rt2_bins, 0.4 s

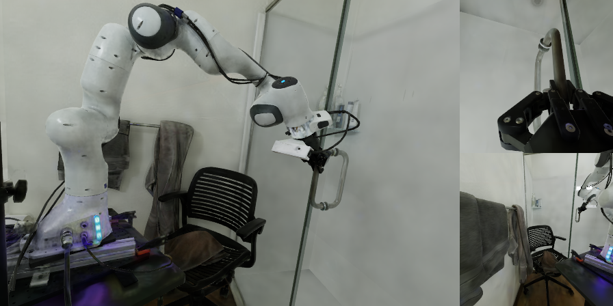R 587 -458 405, 64 -15 -75, 22 98 -1, 20. Camera -206 -752 545, 73 66 -15, 68 -73 11

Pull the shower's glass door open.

0 121 131 128 128 128 130 255
